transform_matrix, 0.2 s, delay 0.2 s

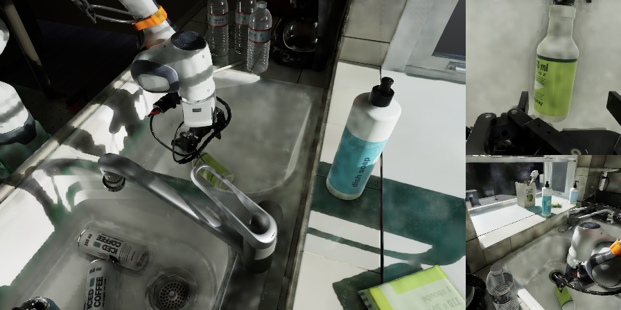R 470 186 -121, 1 10 -99, 41 91 10, 88. Camera 744 -413 515, -21 67 -71, 95 31 1
matrix: -0.914 0.406 0.013 0.470 0.405 0.908 0.104 0.186 0.030 0.100 -0.995 -0.121; gripper: 0.088

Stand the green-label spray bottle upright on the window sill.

matrix: -0.879 0.475 0.049 0.465 0.477 0.874 0.092 0.188 0.001 0.104 -0.995 -0.151
